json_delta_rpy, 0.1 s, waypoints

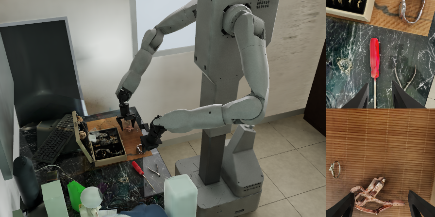R 555 -114 21, -1 34 -94, 100 5 1, 67. L 546 253 142, 27 -29 -92, -95 -22 -21, 29. Base. Camera 902 1522 1304, -28 -78 -56, -94 34 0

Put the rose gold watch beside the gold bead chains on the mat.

{"right": {"position": {"x": -0.3, "y": 0.2, "z": -0.2}, "rotation": {"roll": -0.1, "pitch": 0.5, "yaw": 0.1}, "grip": 0.79}, "left": {"rotation": {"roll": -0.1, "pitch": 0.0, "yaw": 0.0}}, "base": {"forward": 0.0, "left": -0.1, "turn_left": -0.1}}
